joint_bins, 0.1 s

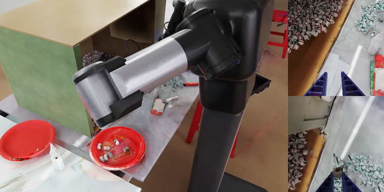R joints 101 -130 -85 -133 -56 50 53, 318 -259 112, 31 2 -95, -87 -41 -29, 13. L joints -50 73 -80 -133 10 26 44, 310 46 121, 40 -68 -61, -90 -44 -9, 21. Camera -149 772 747, 39 -68 -62, -87 -50 0

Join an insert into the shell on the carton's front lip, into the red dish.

127 128 129 128 125 129 122 0 126 123 128 128 130 135 127 51
